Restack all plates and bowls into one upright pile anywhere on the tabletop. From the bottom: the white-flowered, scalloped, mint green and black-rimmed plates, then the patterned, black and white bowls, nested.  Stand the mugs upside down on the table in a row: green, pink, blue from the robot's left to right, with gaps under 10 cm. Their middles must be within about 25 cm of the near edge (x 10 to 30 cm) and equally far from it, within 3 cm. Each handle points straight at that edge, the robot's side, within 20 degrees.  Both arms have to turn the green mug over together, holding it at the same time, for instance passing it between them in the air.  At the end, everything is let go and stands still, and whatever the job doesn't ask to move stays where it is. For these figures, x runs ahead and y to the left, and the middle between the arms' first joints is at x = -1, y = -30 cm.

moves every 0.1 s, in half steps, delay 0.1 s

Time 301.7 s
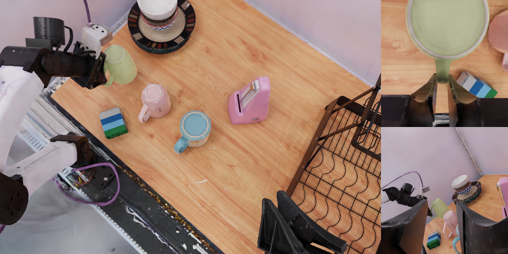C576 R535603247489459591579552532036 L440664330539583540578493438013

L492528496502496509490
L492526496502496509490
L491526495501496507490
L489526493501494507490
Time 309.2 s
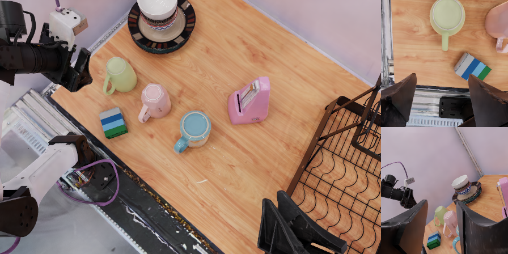C576 R535603247489459591579552532036 L434641323535582546580500440069

L497498490494502502500
L498496494
L497494497
L499496498
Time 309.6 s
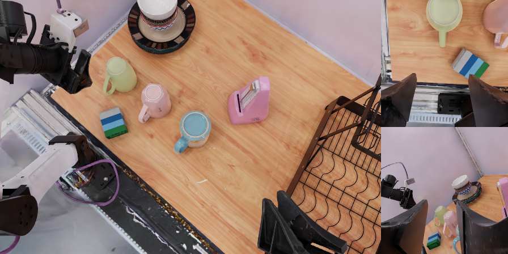C576 R535603247489459591579552532036 L434641322535583544579499439069

hold
hold
hold
hold
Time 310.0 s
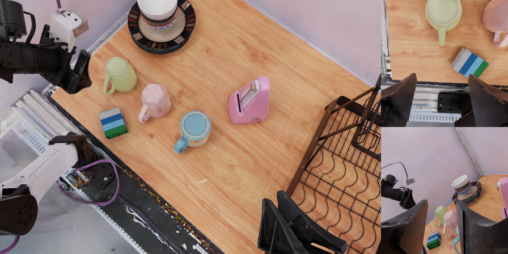C576 R535603247489459591579552532036 L434641322535583543579499439069

hold
hold
hold
hold
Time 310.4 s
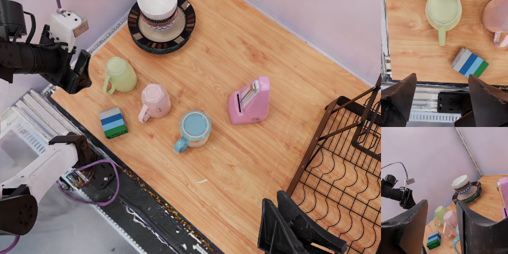C576 R535603247489459591579552532036 L434641322535583543579499439069

hold
hold
hold
hold
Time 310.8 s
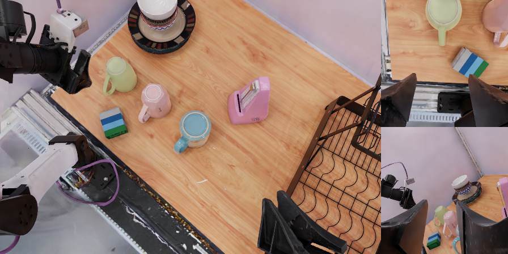C576 R535603247489459591579552532036 L434641322535583543579499439069

hold
hold
hold
hold
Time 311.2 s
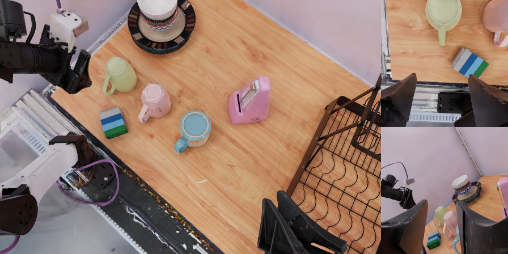C576 R535603247489459591579552532036 L434641322535583543579499439069

done
